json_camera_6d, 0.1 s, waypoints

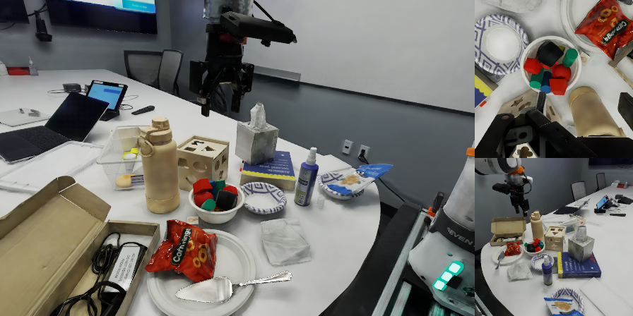R -35 -98 514, -10 90 42, -75 21 -62, 76. Camera 446, 6 -90 -43
{"arm": {"position": [-0.035, -0.098, 0.514], "rotation": [0.650, 0.381, -0.658, -0.754, 0.211, -0.623], "gripper": 0.076}}

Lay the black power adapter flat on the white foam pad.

{"arm": {"position": [-0.078, -0.074, 0.501], "rotation": [0.701, 0.371, -0.609, -0.706, 0.244, -0.664], "gripper": 0.076}}
